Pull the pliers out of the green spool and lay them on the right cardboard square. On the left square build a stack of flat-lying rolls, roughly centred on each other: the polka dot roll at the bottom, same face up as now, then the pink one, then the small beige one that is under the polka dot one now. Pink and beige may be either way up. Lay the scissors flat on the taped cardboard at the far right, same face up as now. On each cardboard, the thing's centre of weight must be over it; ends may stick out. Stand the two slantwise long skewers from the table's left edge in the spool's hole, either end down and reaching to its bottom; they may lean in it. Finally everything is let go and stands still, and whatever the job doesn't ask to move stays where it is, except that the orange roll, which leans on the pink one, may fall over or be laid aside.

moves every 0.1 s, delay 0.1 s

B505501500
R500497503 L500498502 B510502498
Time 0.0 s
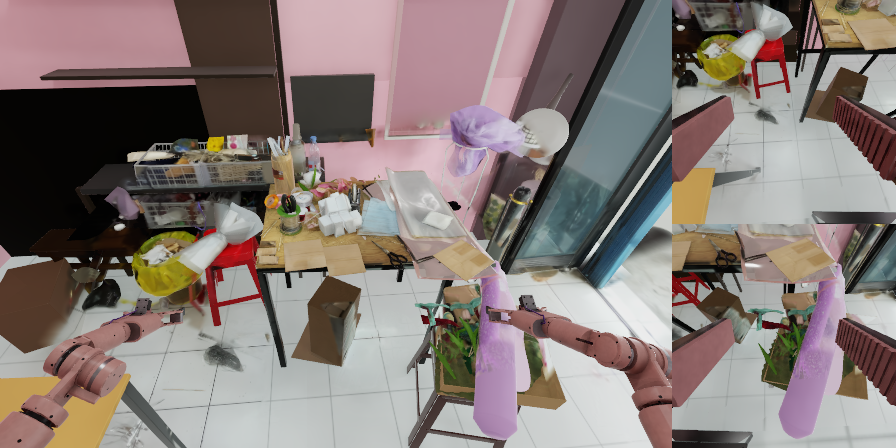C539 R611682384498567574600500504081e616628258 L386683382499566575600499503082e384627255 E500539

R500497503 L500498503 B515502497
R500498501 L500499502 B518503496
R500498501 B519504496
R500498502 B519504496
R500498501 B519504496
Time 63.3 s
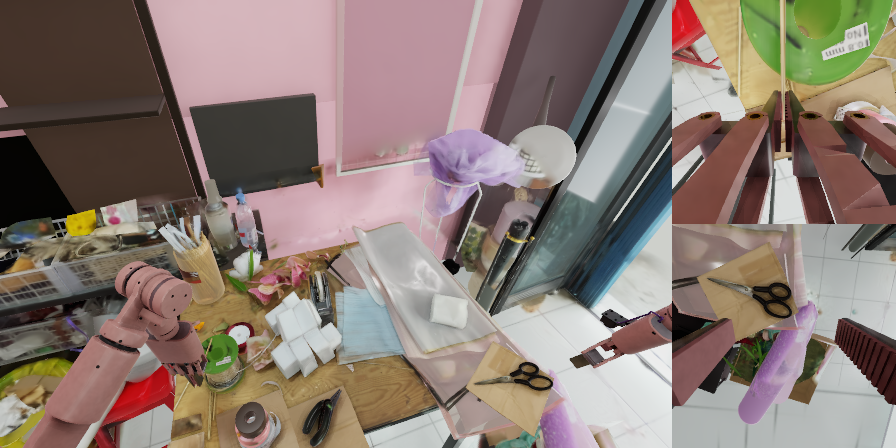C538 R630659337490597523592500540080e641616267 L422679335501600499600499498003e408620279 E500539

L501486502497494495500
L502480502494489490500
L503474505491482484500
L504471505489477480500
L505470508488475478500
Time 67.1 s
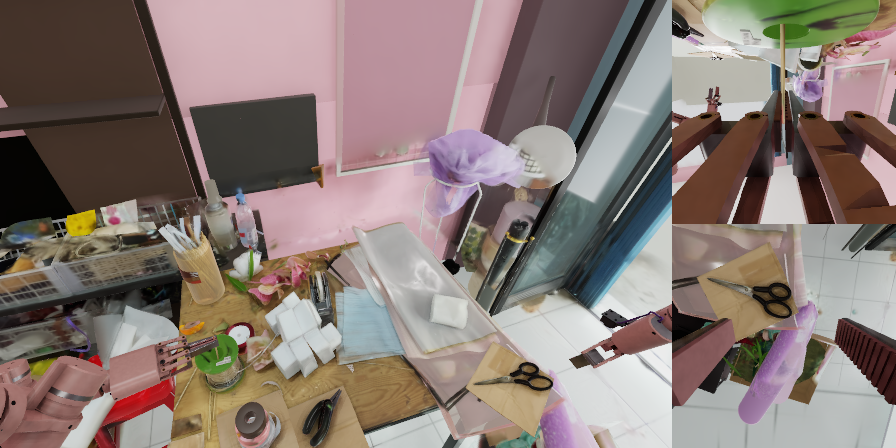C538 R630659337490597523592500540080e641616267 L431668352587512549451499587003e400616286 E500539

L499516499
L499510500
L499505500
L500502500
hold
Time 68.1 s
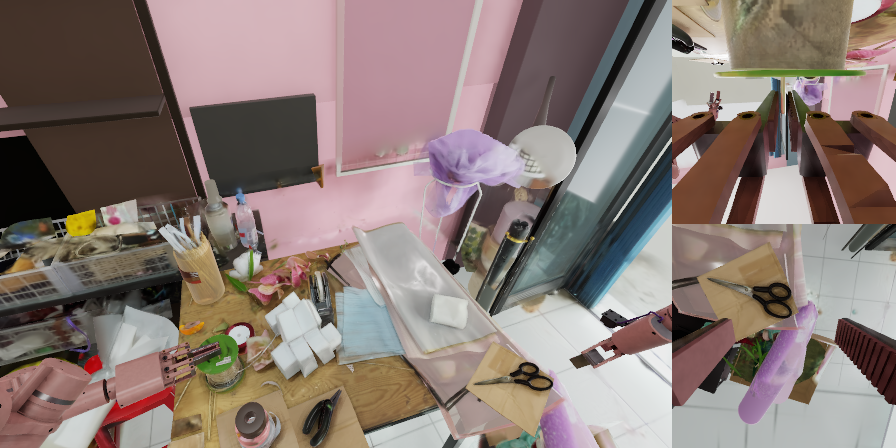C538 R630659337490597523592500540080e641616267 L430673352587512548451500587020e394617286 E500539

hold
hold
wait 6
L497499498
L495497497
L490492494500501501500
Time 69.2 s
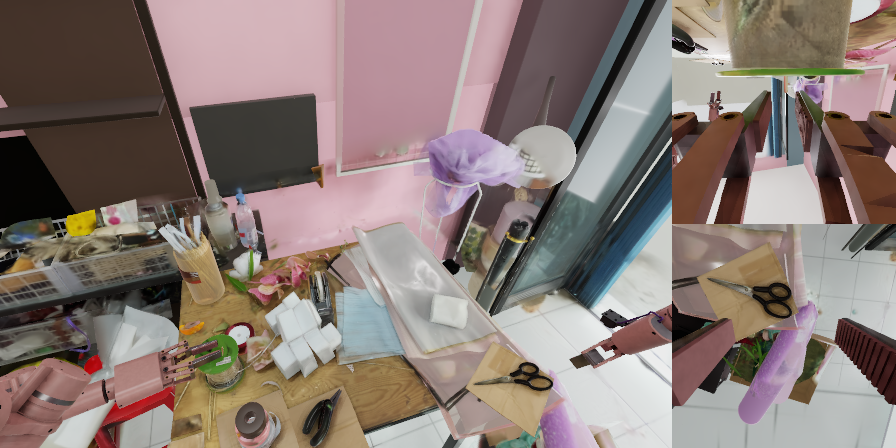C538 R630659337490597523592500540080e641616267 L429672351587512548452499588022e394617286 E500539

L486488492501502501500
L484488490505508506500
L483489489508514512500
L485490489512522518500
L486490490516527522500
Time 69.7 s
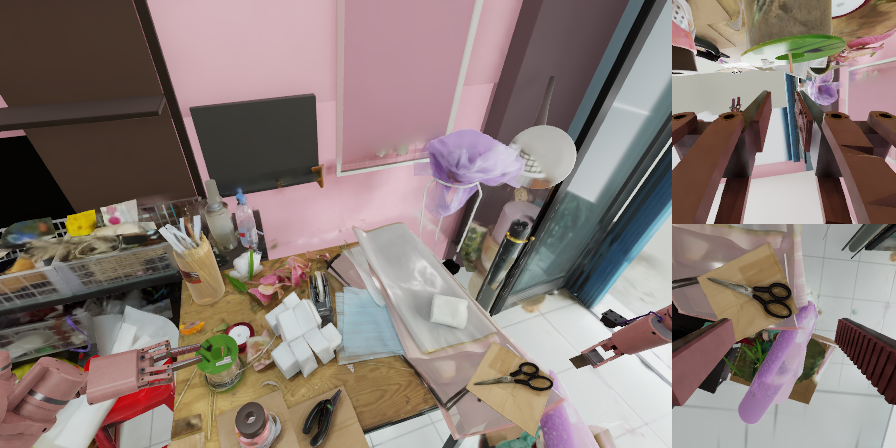C538 R630659337490597523592500540080e641616267 L421667344592523531472483595022e391615288 E500539

L486492490518530524500
L487495490518531524500
L487502491517531524500
L487509491517531525500
L488514490518531525500
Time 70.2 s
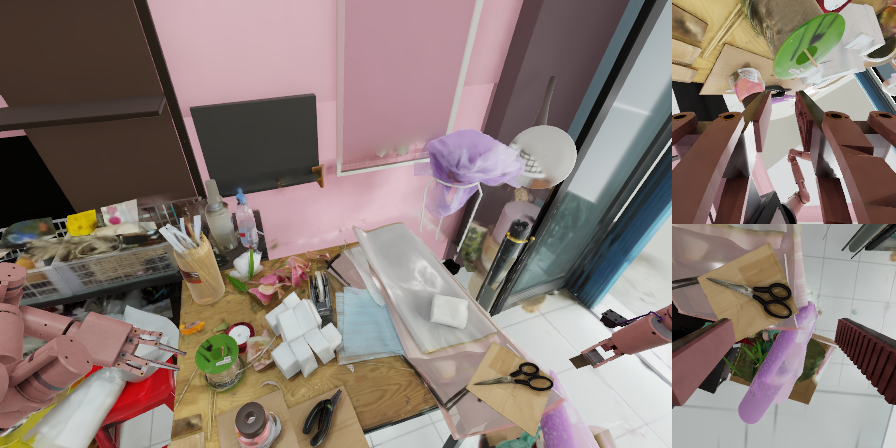C538 R630659337490597523592500540080e641616267 L414667339580560493541455579022e389612295 E500539

L488517490518531524500
L488518490517531524500
L488519490517531525500
L489522491517530523500
L490525491515528522500
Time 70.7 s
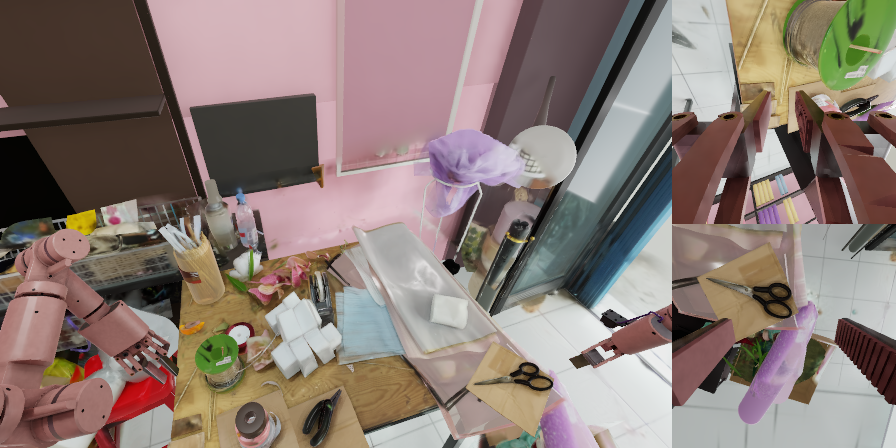C538 R630659337490597523592500540080e641616267 L407676335536592485592468524022e395616289 E500539

L492532491513524520500
L495537492512522517500
L496538494509518513500
L497537496507514510500
L498529498504508507500
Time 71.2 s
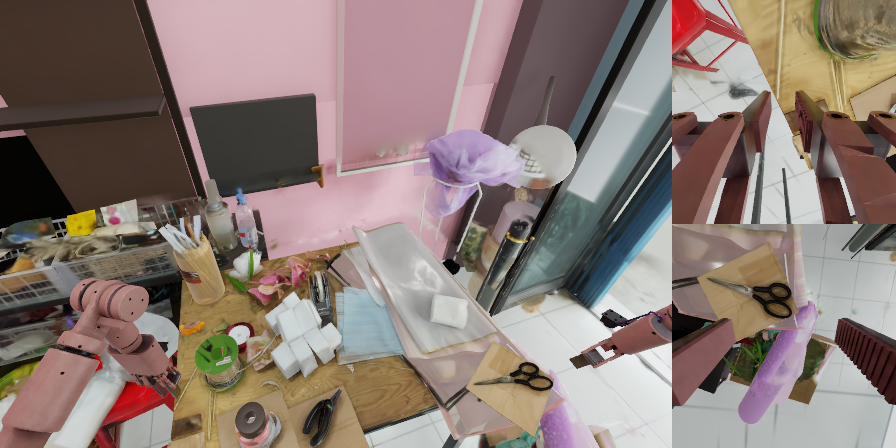C538 R630659337490597523592500540080e641616267 L404693334504600499599496485022e397623273 E500539

L500522499501504504500
L500513501
L500507501
L500503501
hold
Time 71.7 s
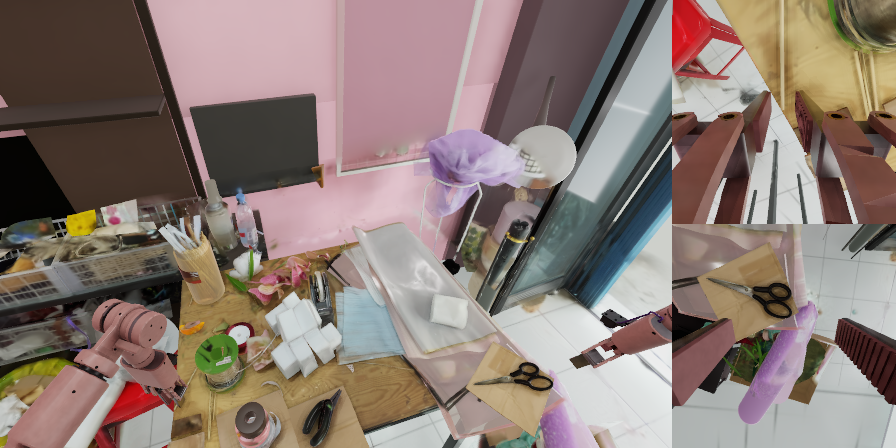C538 R630659337490597523592500540080e641616267 L404700333501600500598499481022e396624270 E500539

hold
hold
L500501501500500499494
L500503501500500499494
L499504501500500500492
L500506502
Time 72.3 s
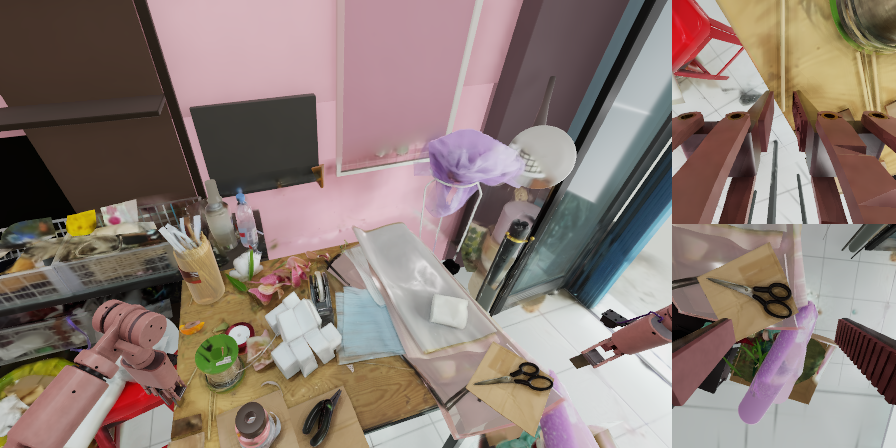C538 R630659337490597523592500540080e641616267 L404701334501600500598499481016e396624270 E500539

L500506502
L500505501
L500503501
hold
L500501500
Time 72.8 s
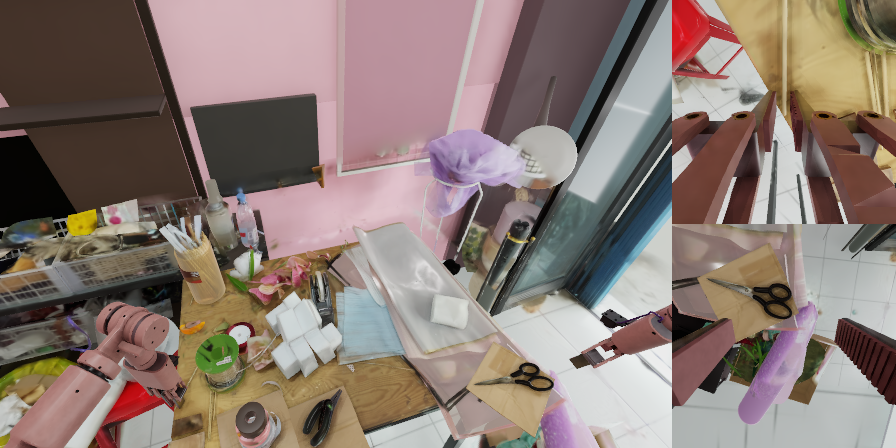C538 R630659337490597523592500540080e641616267 L404703334501600499598499482013e396624270 E500539

L500502500
hold
hold
L500501500500501499493
L500501501500501499493
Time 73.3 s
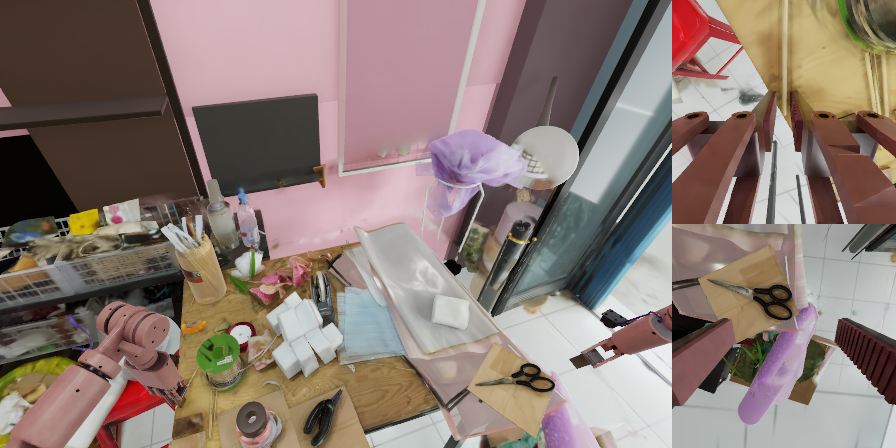C538 R630659337490597523592500540080e641616267 L404703334501600500598499481009e396624271 E500539

L498500501
B500500495
hold
hold
hold
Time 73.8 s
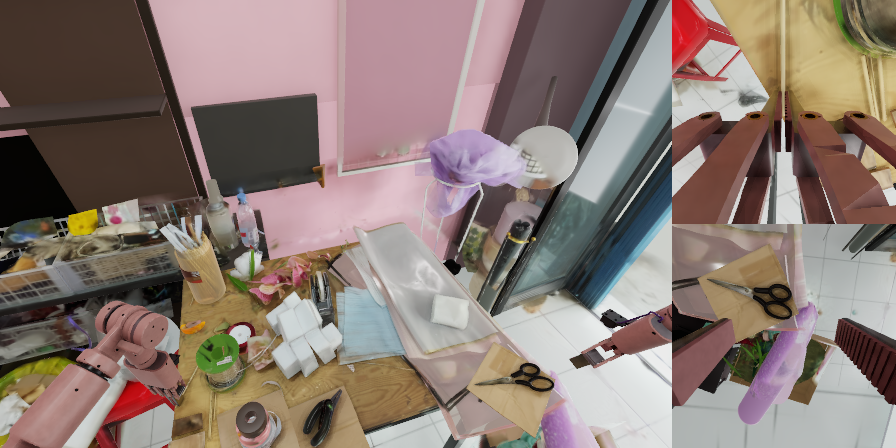C538 R630659337490597523592500540080e641616267 L404703335502600500598498480003e395624271 E500539

hold
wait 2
L500500500500500500505
L500500500500500500505
L500499500500500500513
L500499500500500500512
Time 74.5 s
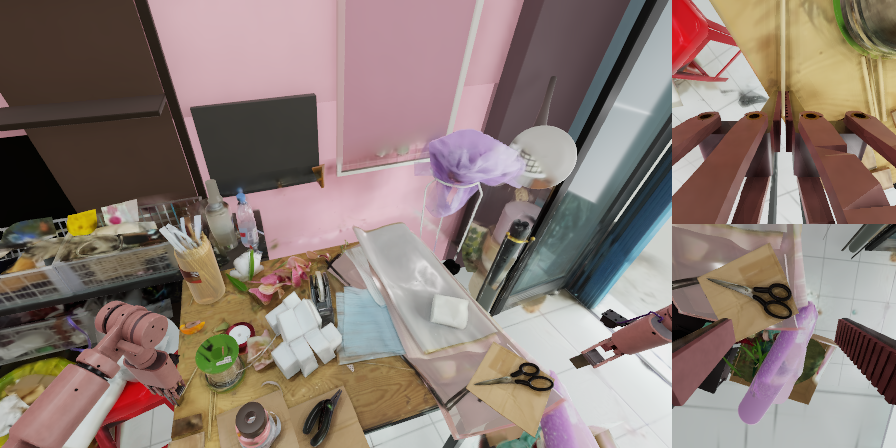C538 R630659337490597523592500540080e641616267 L404703335502600500598498480007e395624271 E500539

L500498500500500500508
L500498500
L500498500
hold
hold
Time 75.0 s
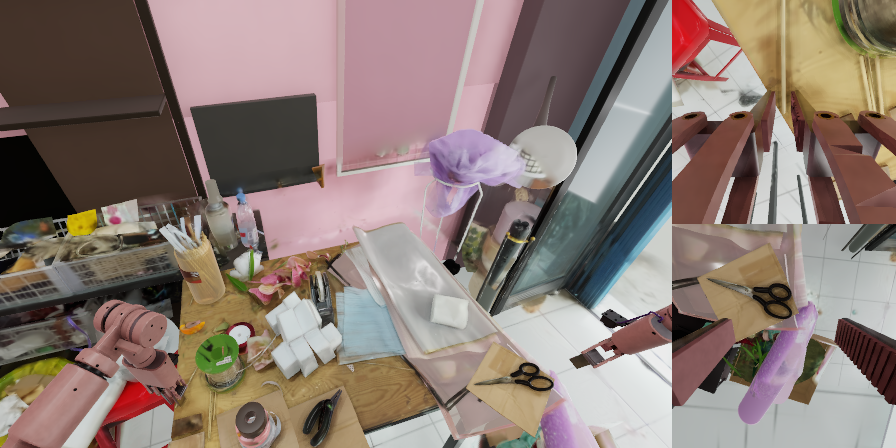C538 R630659337490597523592500540080e641616267 L404702335502600500598498480015e395624271 E500539

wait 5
L501501501
hold
L500502502500500500496
L500503502
L501503502
L501503501
L500502501
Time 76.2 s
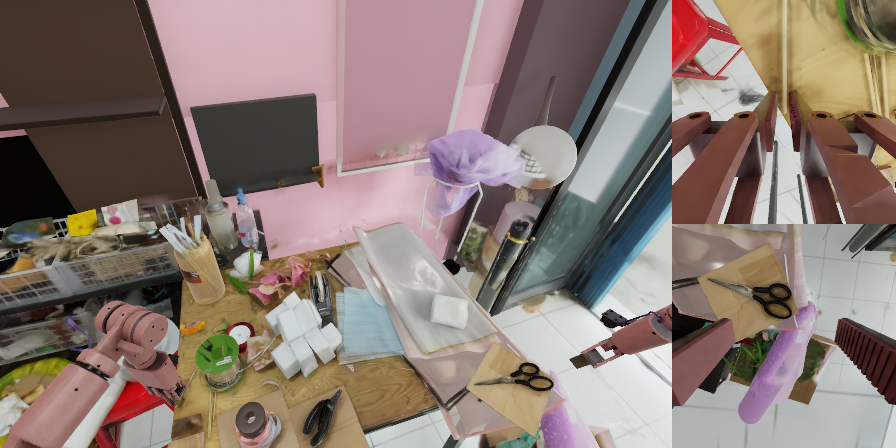C538 R630659337490597523592500540080e641616267 L404703334501600499598498481011e395624271 E500539

L500502501
L501502500
hold
hold
hold
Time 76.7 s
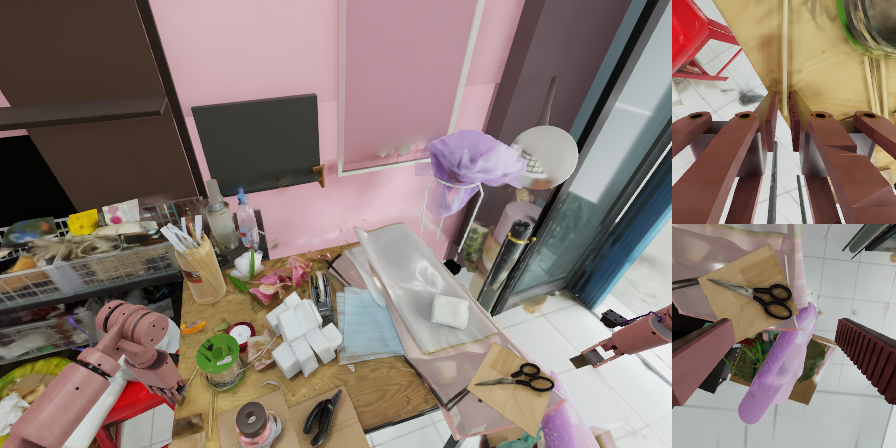C538 R630659337490597523592500540080e641616267 L404703335502600500598498481011e395624271 E500539

L500501501500501501495
L500501501500501501495
L501500501
hold
L501498500
hold
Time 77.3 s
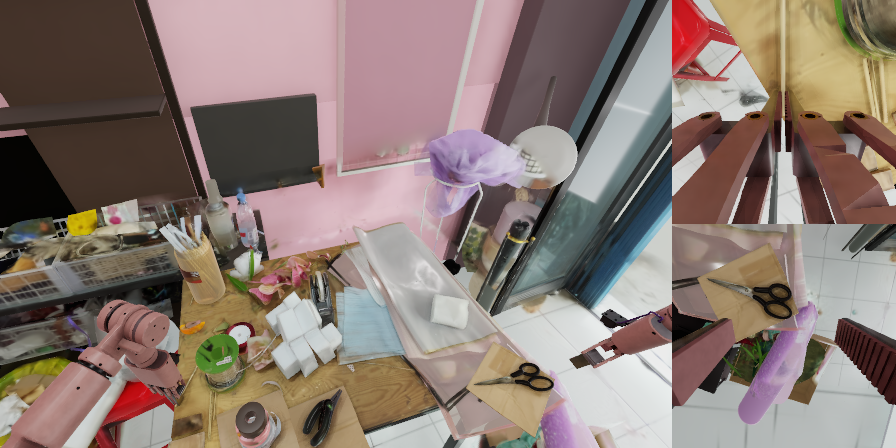C538 R630659337490597523592500540080e641616267 L404702335501600500598499480003e395624271 E500539

hold
hold
hold
hold
L500501501500500500508
L500501500500500500508
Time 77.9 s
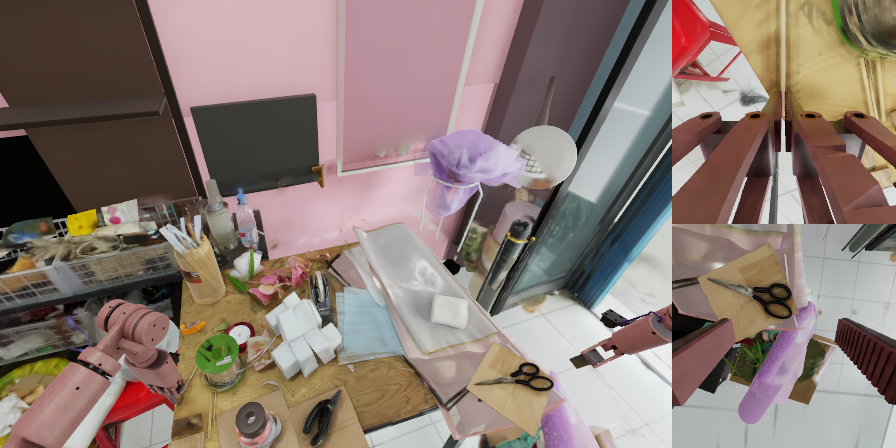C538 R630659337490597523592500540080e641616267 L404702335501600500598499480004e396624271 E500539

L500500500500500500506
hold
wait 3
L500501501
hold
L500501501
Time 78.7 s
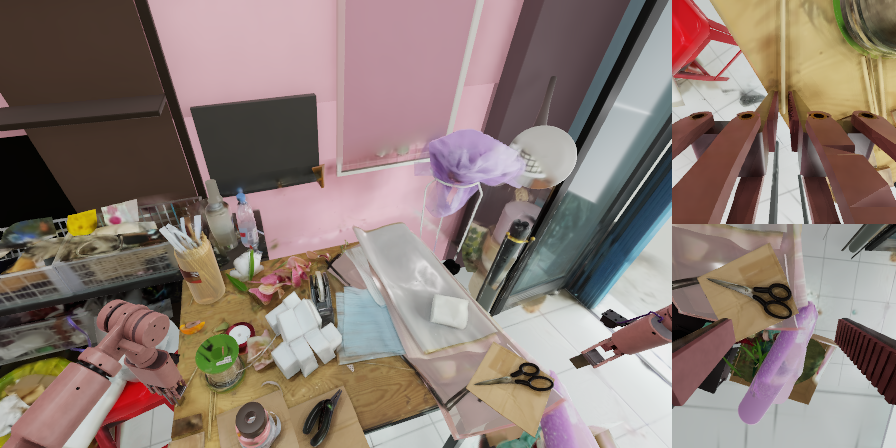C538 R630659337490597523592500540080e641616267 L404703335501600500598499480009e396624271 E500539

L500502500
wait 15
L500500500
L500499501
hold
hold
hold
hold
hold
hold
hold
hold
hold
hold
hold
L500500500
L500499499
hold
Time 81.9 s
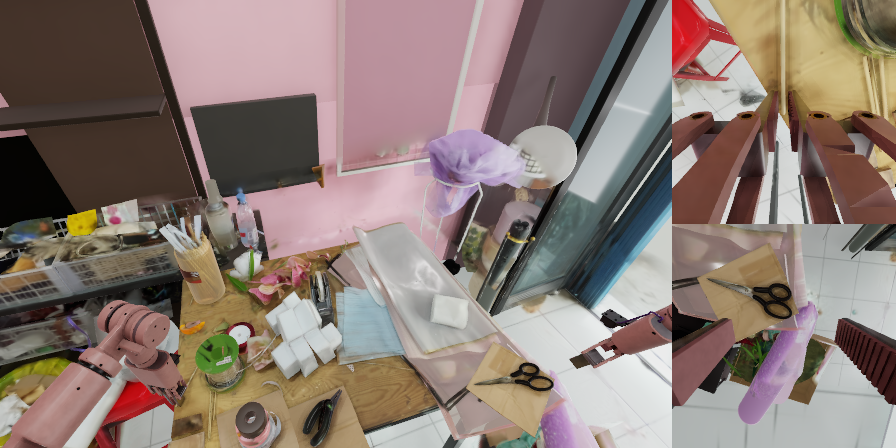C538 R630659337490597523592500540080e641616267 L404703335501600499598499480009e396624271 E500539

hold
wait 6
L500501500500500499508
L500501500500500500508
L500500500500500500506
hold
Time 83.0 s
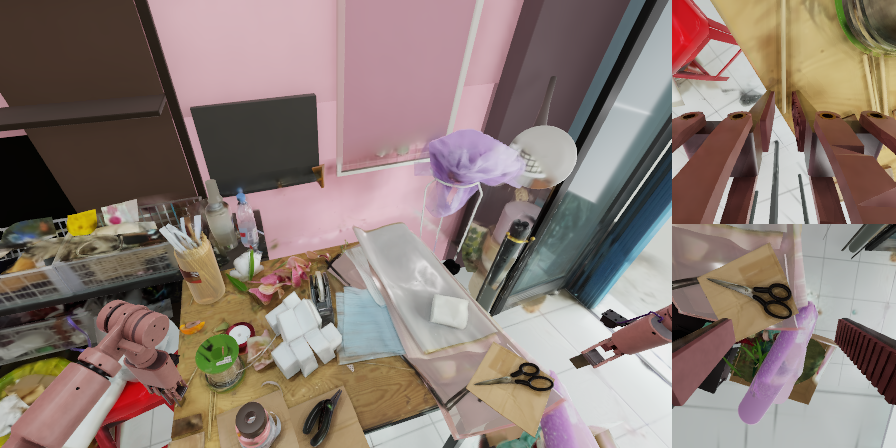C538 R630659337490597523592500540080e641616267 L404703335501600499598499480016e395624271 E500539

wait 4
L500501500
hold
L500501500500500500489
L500501500500500500489
L500500500500500500494
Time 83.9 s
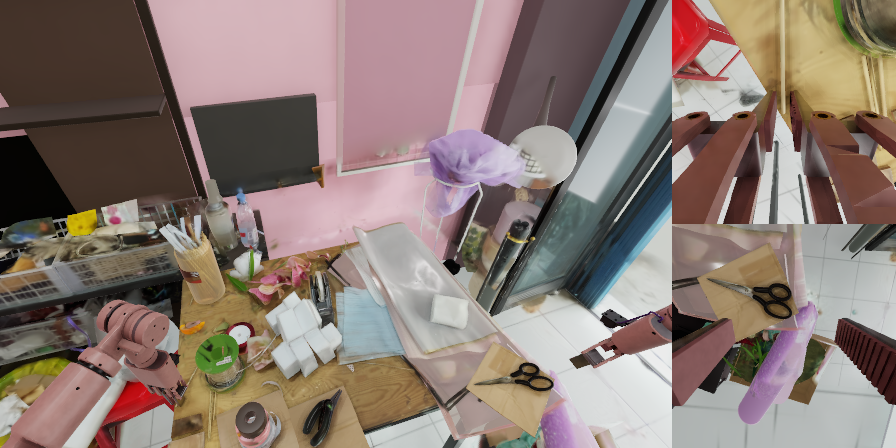C538 R630659337490597523592500540080e641616267 L404703335501600500598499480002e395624271 E500539

hold
hold
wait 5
L500500500500500500513
L500501500500500500513
L500501500500500500509
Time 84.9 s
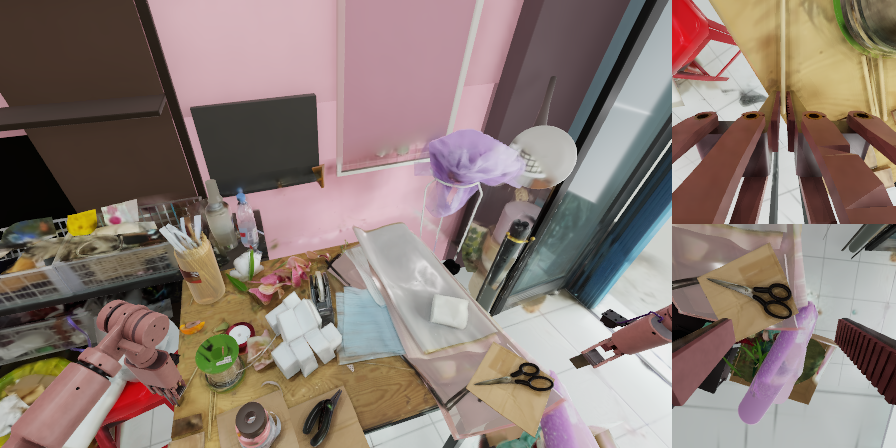C538 R630659337490597523592500540080e641616267 L404703335501600500598499480013e395624271 E500539

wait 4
L500500501
hold
L500501502
L500501502
hold
L500501502
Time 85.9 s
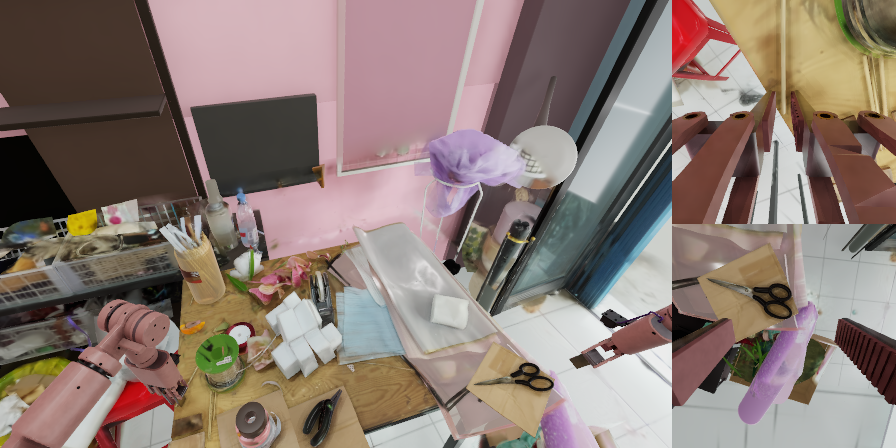C538 R630659337490597523592500540080e641616267 L404703335501600499598499480014e395624272 E500539

L500502501
L500502501
L500500500500500500500 B500500500
L500500500 B500500500
L498498503
